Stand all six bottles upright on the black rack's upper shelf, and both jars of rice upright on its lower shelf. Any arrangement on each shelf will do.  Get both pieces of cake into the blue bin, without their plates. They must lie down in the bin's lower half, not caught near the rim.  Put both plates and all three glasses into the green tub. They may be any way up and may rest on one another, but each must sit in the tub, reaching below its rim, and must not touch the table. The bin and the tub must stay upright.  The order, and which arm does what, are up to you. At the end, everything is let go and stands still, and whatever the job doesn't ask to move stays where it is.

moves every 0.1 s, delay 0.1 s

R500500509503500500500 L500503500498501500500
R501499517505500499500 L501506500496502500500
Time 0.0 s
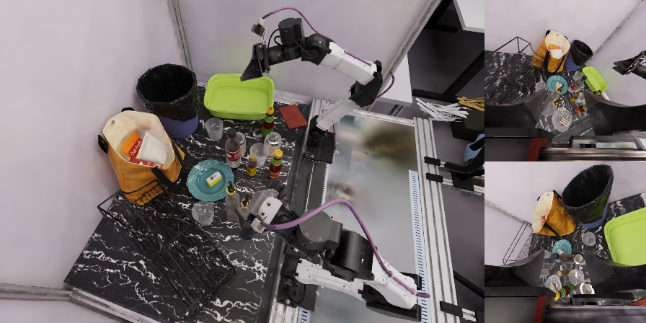C558 R499647430404529500516552584087 L499637311423510563554458573087

R502499531509500499500 L501512499492505500500
R503497539513498499500 L502517499489508500500
R503491530513496501500 L502515500490508501500
R504485528514494502500 L506518503489511500500
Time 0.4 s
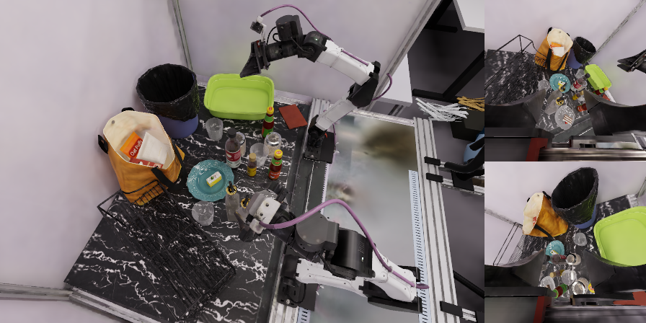C558 R499650443406534507523545586087 L498641309423515562554462575087

R504484528515493503500 L509520504488514500500
R505484534516493503500 L510524503487514500500
R505486541517494502500 L511528500486515500500
R505487539517493502500 L515530501487516500500
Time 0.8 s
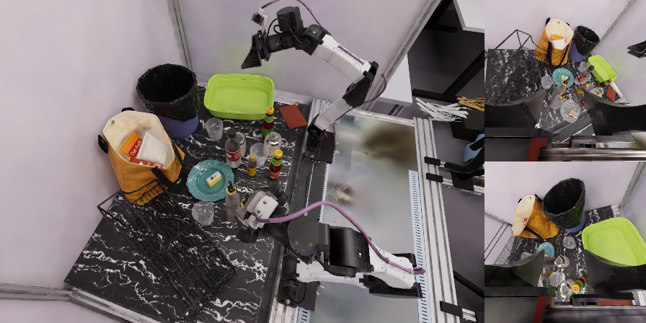C558 R501649455406533510522536591087 L500646309429522567560470574087

R505486537517492503500 L516532499487516501500
R506486537517492503500 L518534501489517502500
R506485537517492503500 L520536502491517503500
R505484537517492503500 L522535502492516504500
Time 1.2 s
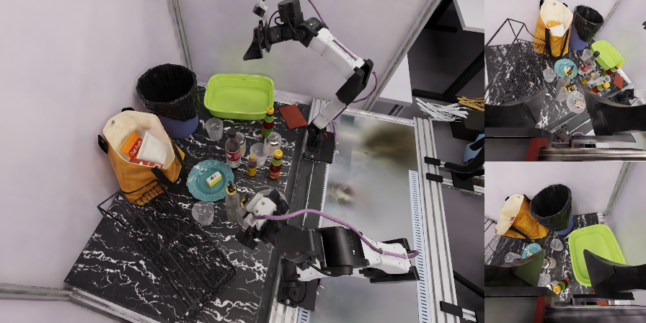C558 R503649471406532512521523595087 L502658306436532570567478571087

R505485535517491503500 L521537503494516506500
R505487533516491503500 L519540505496516508500
R505487529515492503500 L517541506497516508500
R504487524514492503500 L514541508499516509500
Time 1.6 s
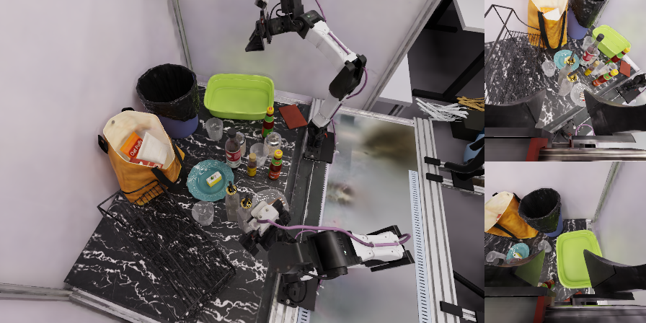C558 R504648483406531513518514597087 L505670305441534573573483567087

R503486521513493503500 L512538510500516510500
R503485519512493503500 L510539510502515510500
R502486511509494503500 L507537510503515511500
R501487503507495502500 L504535509503515512500
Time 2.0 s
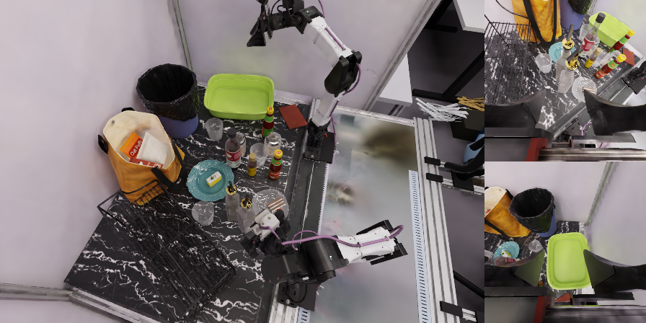C558 R506648491405529513515506599087 L507685306447533579579486559087

R500488496505495502500 L502533510504515513500
R500488495504496502500 L502529510504514513500
R500489495503496502500 L501523509504512514500
R500490496503497502500 L500516508504510513500
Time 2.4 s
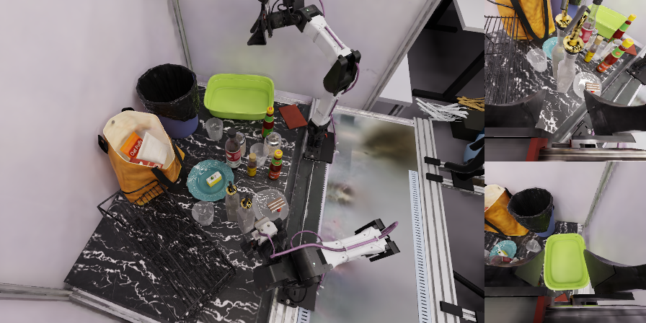C558 R506647490405528512513503599087 L507699308455528585586489550087

R500491496503497502500 L500512507505509512500
R500494498 L501504506504507510500
R500497499 L501502506505507508500
R500498500 L501501506505506507500
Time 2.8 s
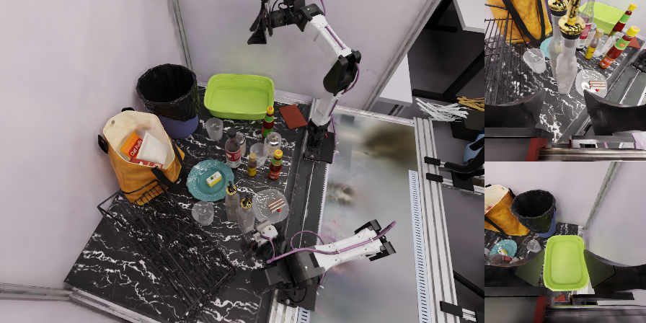C558 R505645490404527510511502599087 L506703308456526586588494546087

L502504506505506505500
L502505506505506504500
L502503506505506504500
L503504506506505504500
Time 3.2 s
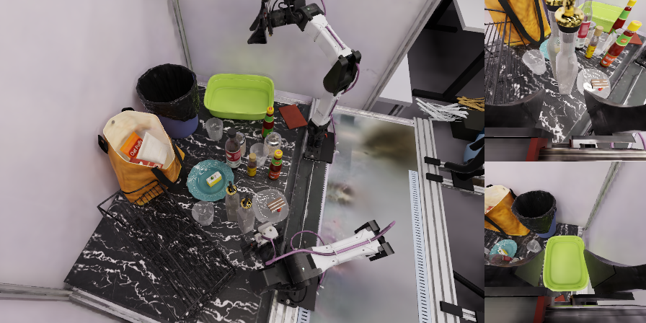C558 R505645489404526510510501599087 L506706308458524588590497544087

L503503506506505504500
L504500506505505503500
L503496505505504503500
L503494505505504503500
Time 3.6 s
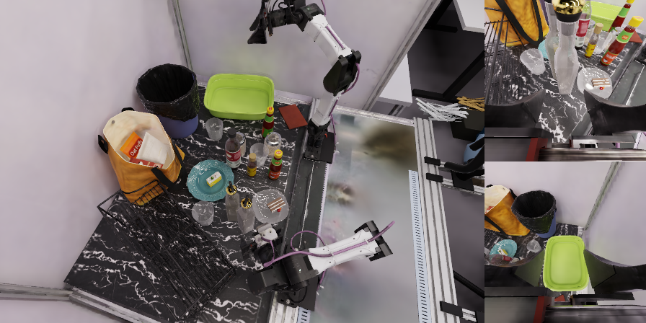C558 R505645489404526510510501599087 L506708309459523588590498543087

L504494505505503502500
L504495505505503501500
L504495505505503501500
L504496504504503501500
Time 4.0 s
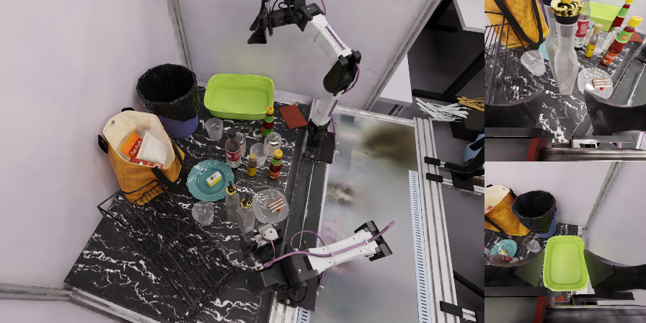C558 R505645489404526510510501599087 L506707309460521589591498541087

L503497503503502500500
L502498502
L502500501
hold
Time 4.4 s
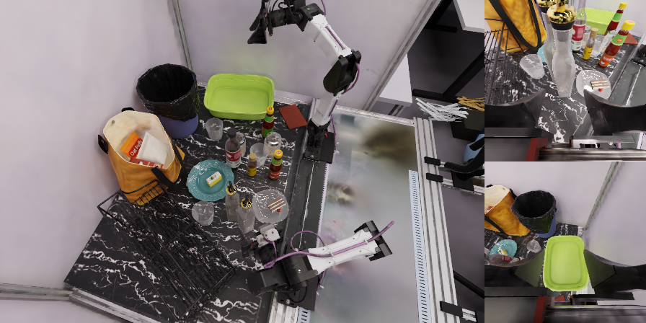C558 R505645489404526510510501599087 L506706310461518590592499539087

hold
hold
hold
hold
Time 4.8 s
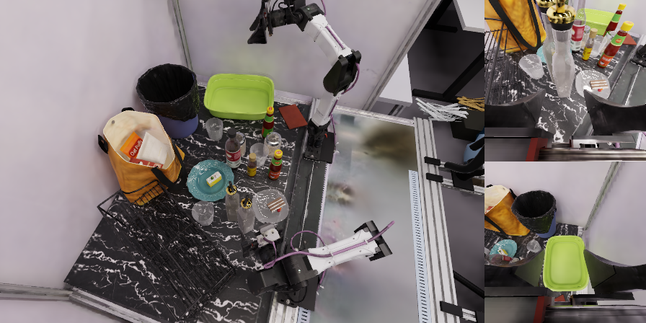C558 R505645490404526510510501599087 L507706310462518591592498539087

L500501500
L499501501
hold
L498500501
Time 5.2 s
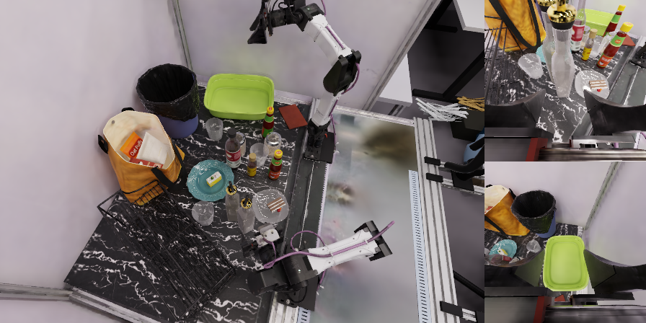C558 R505645490404527510511501599087 L507707310461518591592496540087

L497500501
L496500501
L496501501498499502500
L495501500498499502500
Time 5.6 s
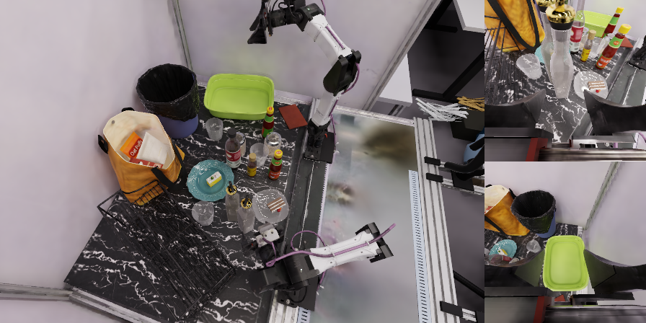C558 R505645490404527510511501599087 L507707311462516591592495539087

L493502501497498502500
L491502502497498502500
L488503506496497502500
L484503508497496503500
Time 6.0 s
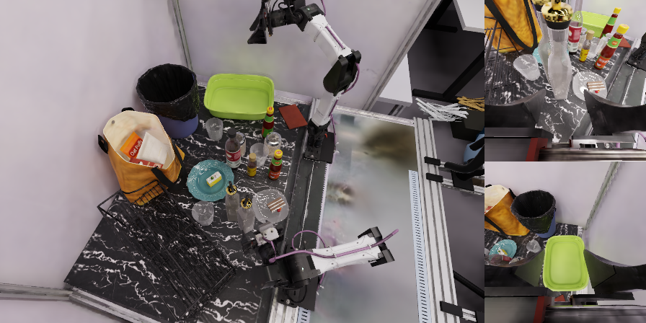C558 R505645490404527510511501599087 L508708313465517592593495537087

L479503511497494503500
L475501513498492503500
L472497514498491504500
L471494513499490505500
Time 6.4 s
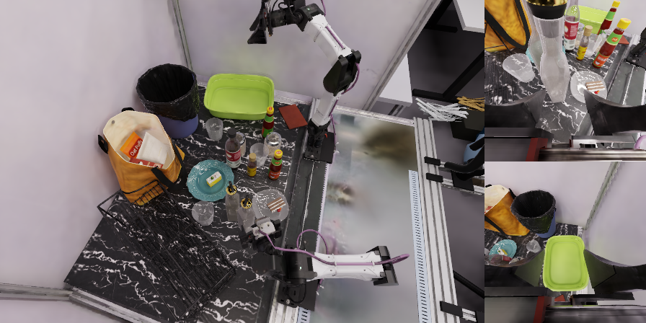C558 R505645490404527510511501599087 L507711319469519593594493532087

L471493510500489505500
L473493508500489506500
L475492506501490507500
L478491506501492507500
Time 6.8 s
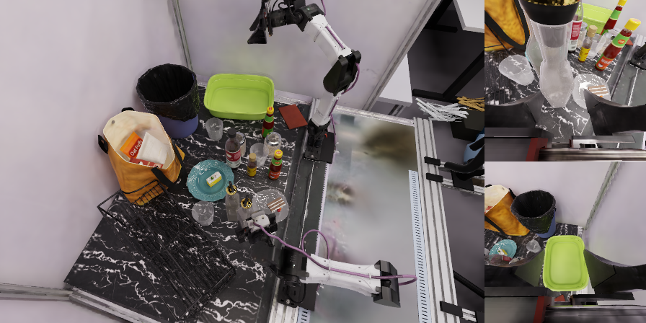C558 R505645490404527510511501599087 L504713323467521592593493535087

L479491505501492507500
L482490503501493507500
L483490504501494507500
L484491505501494507500
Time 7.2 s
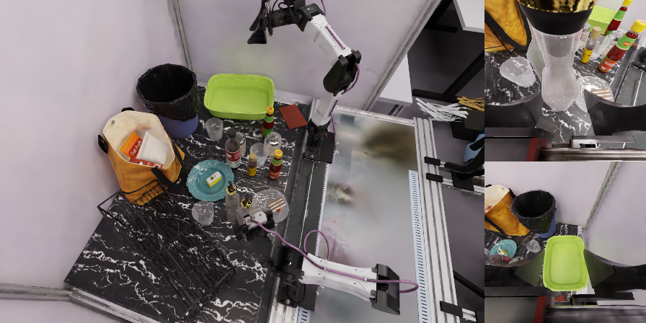C558 R505645490404527510511501599087 L502713325465521591593493537087

L486492504501494506500
L487492502501494506500
L486490499501494507500
L487489499501494507500
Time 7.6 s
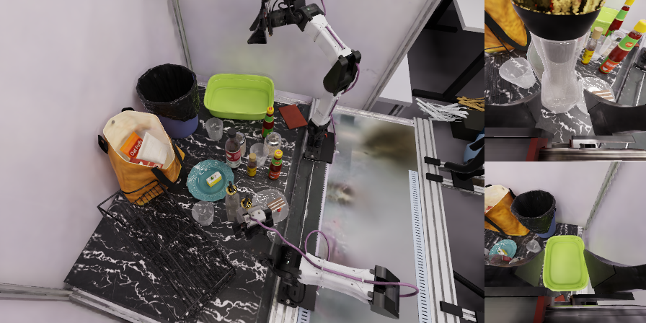C558 R505645490404527510511501599087 L501713326465521591593493537087

L488490499501495506500
L489490499501495506500
L491491500501496505500
L493493500501497504500
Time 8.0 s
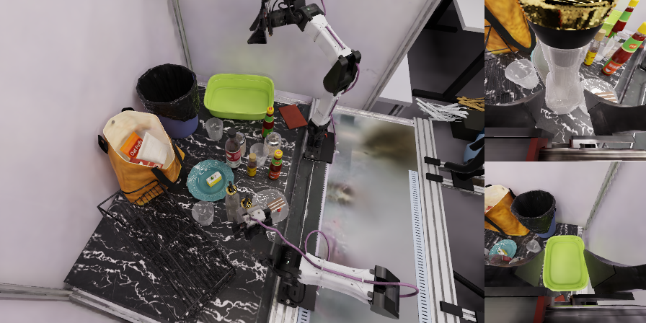C558 R505645490404527510511501599087 L499712326461520590592496540087

L496495500
L498497500
hold
hold
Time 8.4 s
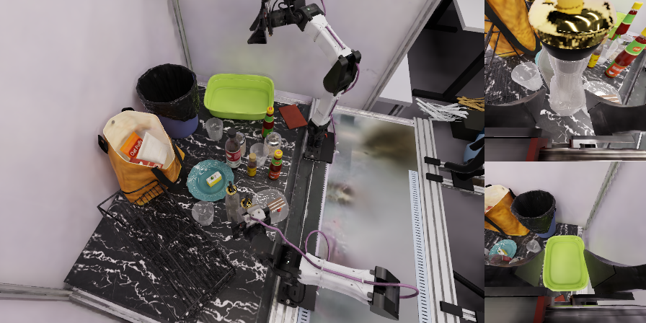C558 R505645490404527510511501599087 L498711326459518589591498542087

hold
hold
L501500500500501499460
L501500500500501499460
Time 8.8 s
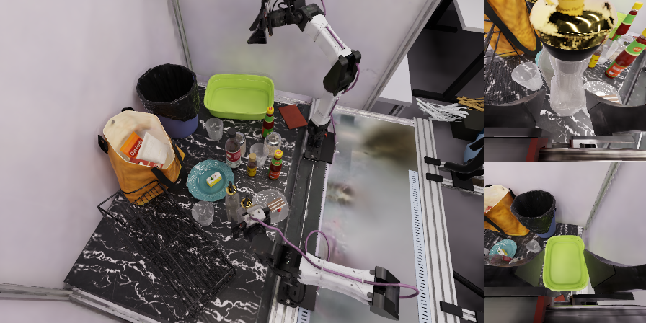C558 R505645490404527510511501599087 L498711326459518590591498542064

L501500500500501499460
L501500500500501500460
L501500500500501500460
L501500500500501500460
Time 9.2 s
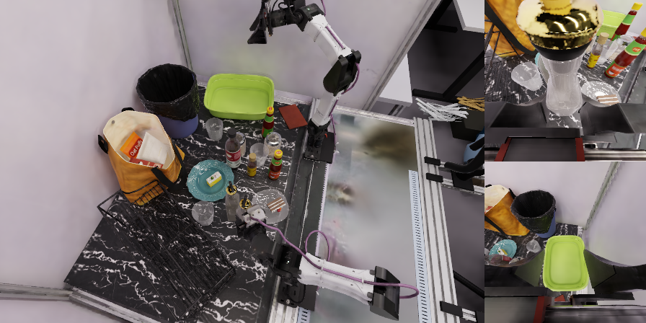C558 R505645490404527510511501599087 L498711326459518590591498542052

L502494500
L503488500
L503483500
L503477500
L502470500
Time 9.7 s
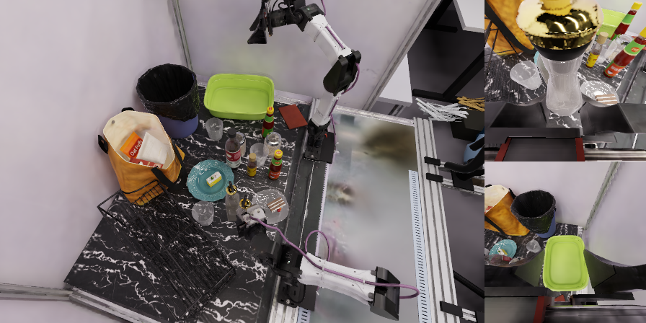C558 R505645490404527510511501599087 L499711325460521589591495541052

L501463500502501504490
L499456500503501506490
L498450500503501508490
L498446500503501509490
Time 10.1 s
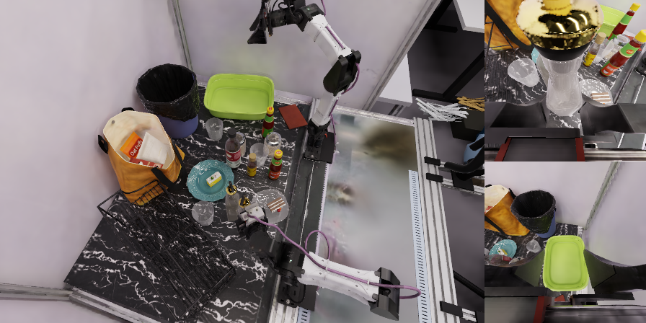C558 R505645490404527510511501599087 L500707325461525589590491542052

L500444500504501509490
L501444500504502509490
L501445499503502509490
L502444499503502508490
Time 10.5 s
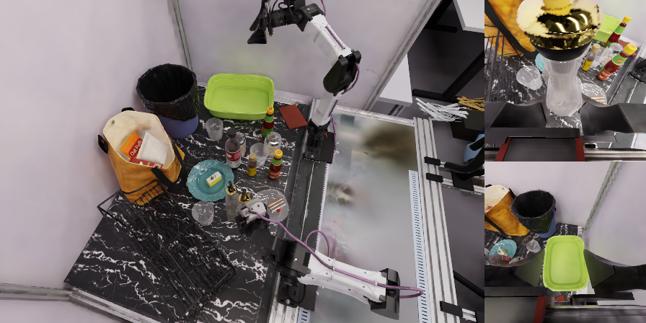C558 R505645490404527510511501599087 L500696324461524589590492542052

L502444500503502508490
L501448495502499507490
L501451490501496506490
L497448481500490506490
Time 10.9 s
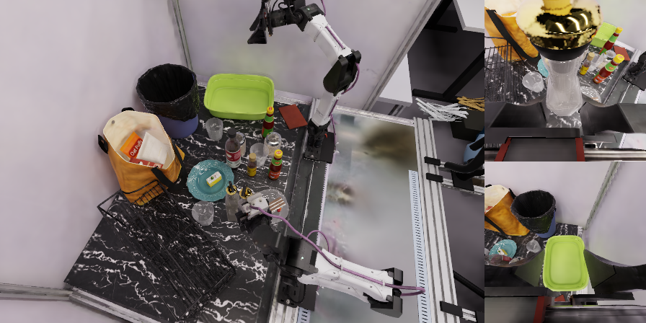C558 R505645490404527510511501599087 L500685323459524588590492544052

L495444475500486507490
L494455480500488507490
L495469487500492507490
L497483495500497506490
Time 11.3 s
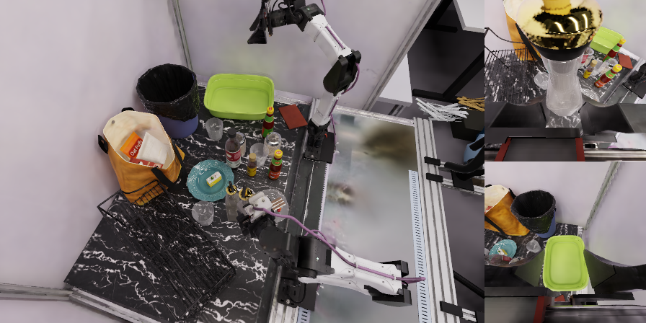C558 R505645490404527510511501599087 L500674317450523583584493553052

L497487497500498506490
L496483498500498508490
L495481498500498509490
L495481498501499509490
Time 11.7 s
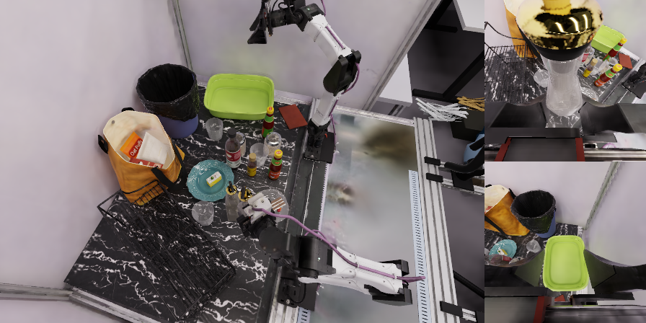C558 R505645490404527510511501599087 L500675317449525582584491554052

L496482499501499509490
L497487500501500507490
L498492501500500505490
L499494500500500503490
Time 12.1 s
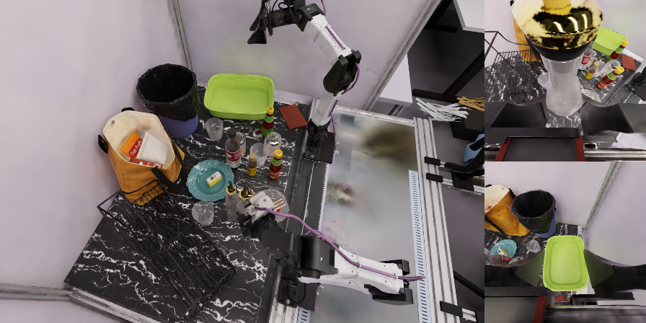C558 R505645490404527510511501599087 L499672316447522582584496555052

L500496500
hold
hold
hold
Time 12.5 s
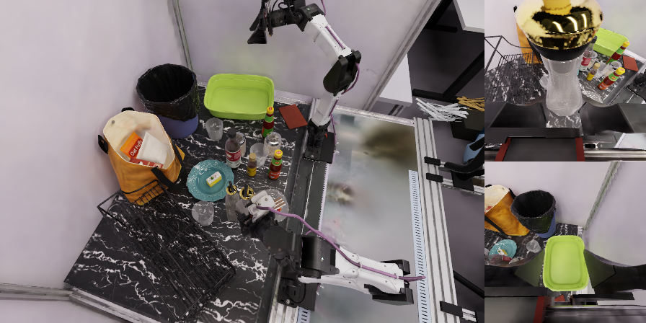C558 R505645490404527510511501599087 L499670316447521582583497555052

hold
L497493495500497500490
L493485491500493500490
L484472488499489500490
L475467486499487499490
L463470490499487496490
L454475494499487495490
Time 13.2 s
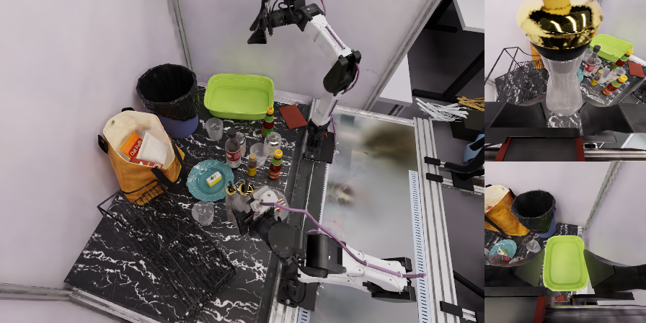C558 R505645490404527510511501599087 L493657314438517577578503562052

L452483501499489494490
L453486506500490495490
L456485509501492497490
L470488506502494498490
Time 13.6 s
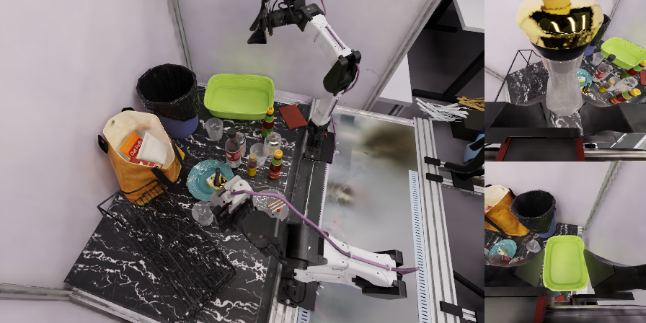C558 R505645490404527510511501599087 L476653316433524570572500569052

L470485507503494500490
L468484510503494501490
L460483515503494501490
L467488511503495501490
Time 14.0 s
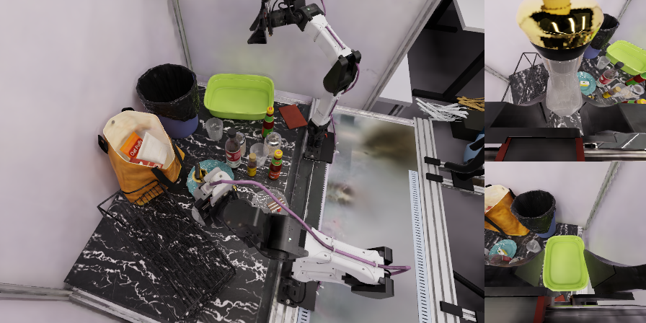C558 R505645490404527510511501599087 L468650318431524568570501571052

L466491510503494500490
L466490511504493501490
L460486516504493501490
L468488513504495502490
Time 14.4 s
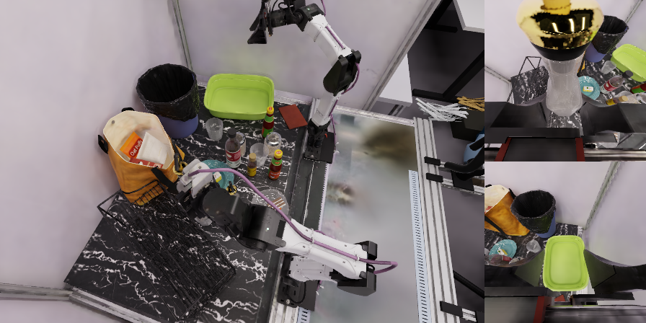C558 R505645490404527510511501599087 L458649322428525565567500574052

L467492512504494501490
L466493511504493501490
L460490516505492502490
L468490513505494502490
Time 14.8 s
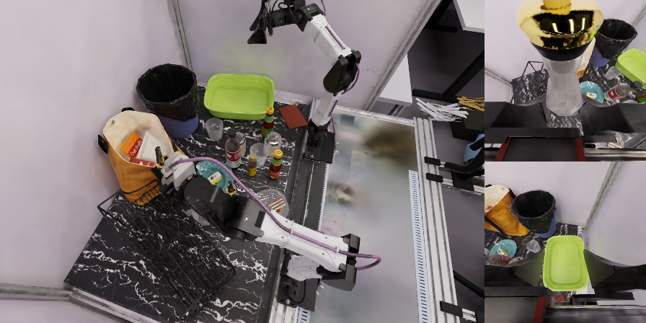C558 R505645490404527510511501599087 L447649327426525562564499577052

L467494512505493502490
L466495511504493502490
L459492515505492503490
L468492512505493503490
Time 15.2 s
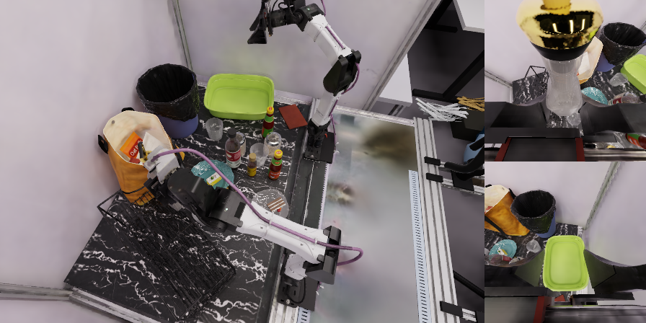C558 R505645490404527510511501599087 L435651332423525558560499580052

L468498511505493502490
L468499510505492502490
L461498514505491503490
L469495511505493503490
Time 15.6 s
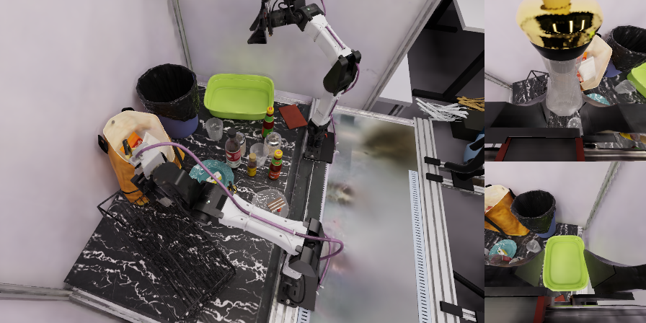C558 R505645490404527510511501599087 L426654335420525554556498583052

L470502510504493503490
L471505508504492503490
L469502509505492504490
L470507510504492505490
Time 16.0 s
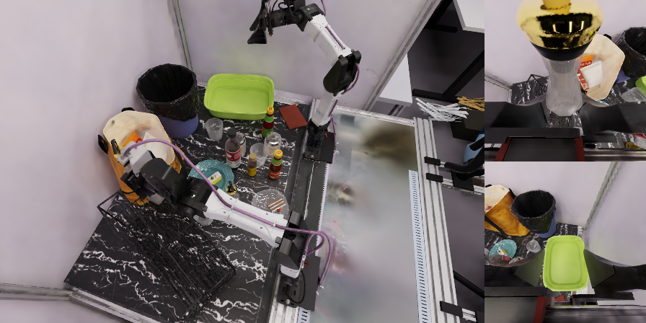C558 R505645490404527510511501599087 L417660338417526550551498586052

L473513508504492505490
L482505505504494505490
L489507502504495505490
L494513501503496504490
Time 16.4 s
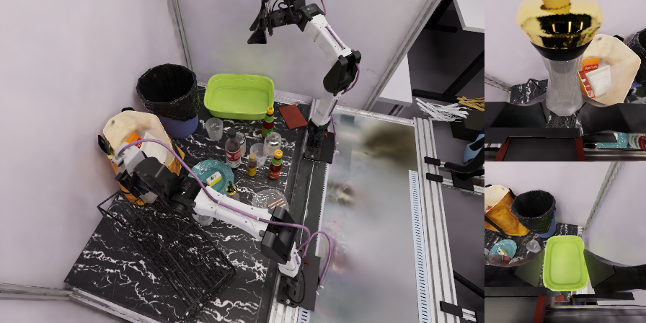C558 R505645490404527510511501599087 L410665340414523546547500588052

L497515500502497503490
L499517500502497502490
L500513500502498502490
L500511500503498503490
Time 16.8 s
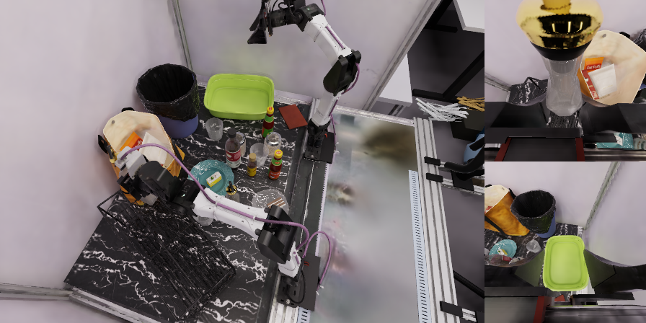C558 R505645490404527510511501599087 L409671340414523545547500589052

L501510500502498502490
L501505500502498502490
L502503500502498502490
L502504500503498503490
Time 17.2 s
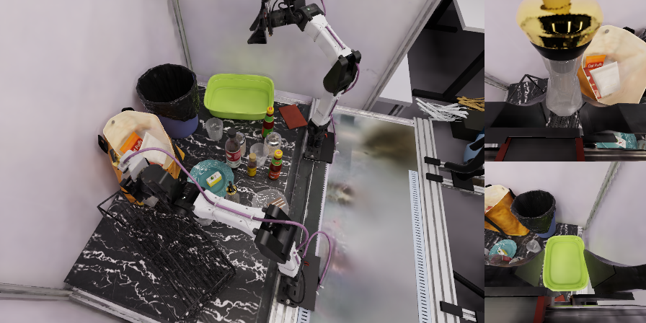C558 R505645490404527510511501599087 L409673340414523545546500589052

L502508500502499502490
L503510500
L503506499
L503506499
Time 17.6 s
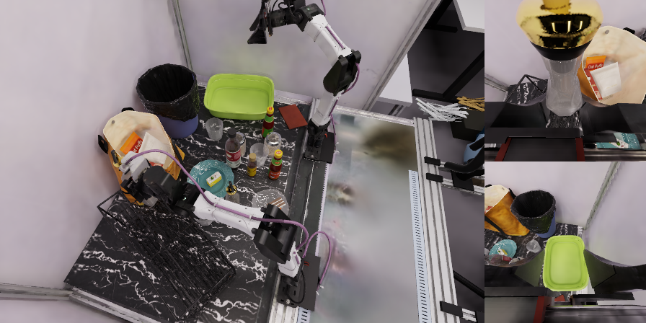C558 R505645490404527510511501599087 L409675340413520545546500589052

L504506499
L504506499
L504506499
L504506499
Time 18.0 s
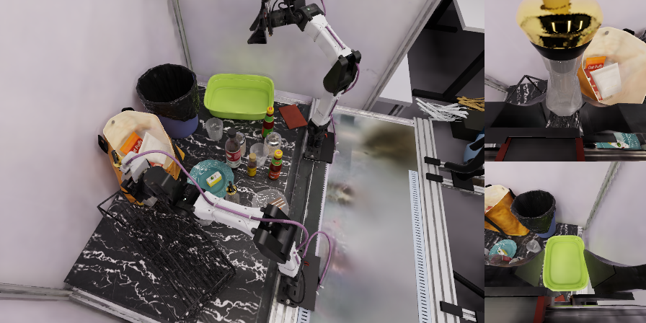C558 R505645490404527510511501599087 L409675341413519545546500589052

L504506499
L505506498
L505506498500499497490
L504506499500499497490
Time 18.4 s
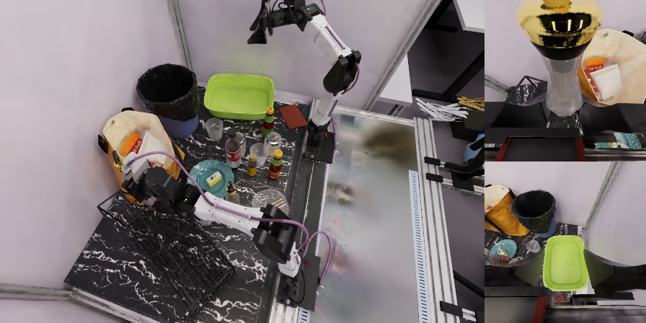C558 R505645490404527510511501599087 L409675340412517545546500589052

L504506499499499497490
L503506500499500497490
L503506500499500497490
L503506500499501497490
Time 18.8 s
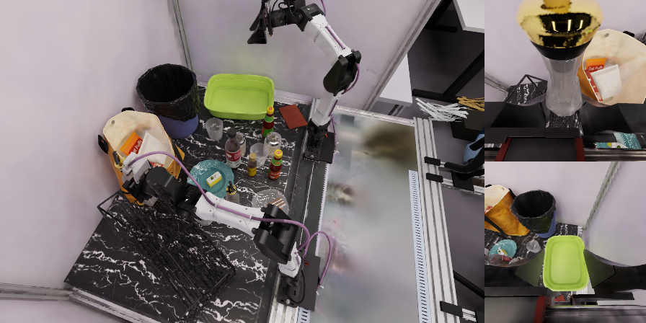C558 R505645490404527510511501599087 L409675340412517544545500589052

L502506500499501497490
L502505500
L501505500
L501505500
